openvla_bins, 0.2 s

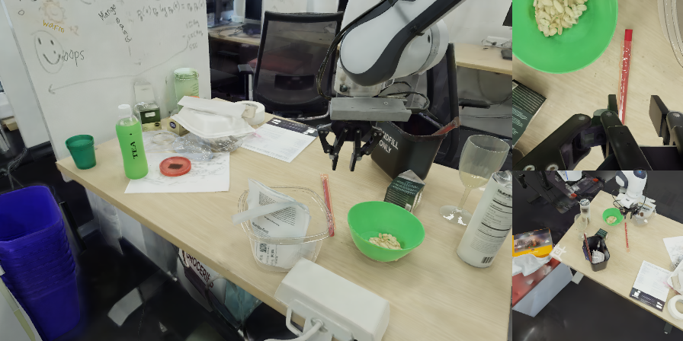R 195 -13 734, -1 85 52, -100 -6 6, 35. Camera 533, 2 -84 -54

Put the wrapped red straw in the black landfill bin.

127 146 142 128 128 127 100
